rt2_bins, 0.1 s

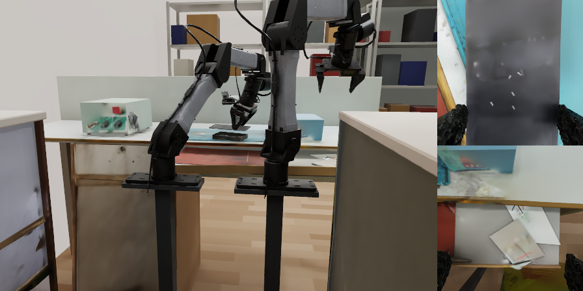R 275 -340 255, 48 2 -88, 2 -100 -2, 94. L 436 -20 107, 17 32 -93, 95 -30 7, 76. Camera -828 -113 300, 97 13 -21, 14 -99 0

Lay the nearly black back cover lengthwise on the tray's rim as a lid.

0 128 128 128 128 128 128 0 128 128 126 128 129 127 60
